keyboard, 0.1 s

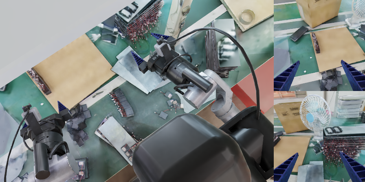R 23 898 373, -69 26 68, 71 3 70, 103. L -323 897 128, -35 57 75, 90 -1 43, 103. Camera 1119, 0 98 21, 100 0 0

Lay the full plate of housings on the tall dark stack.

L> f2 s3 q1 l1
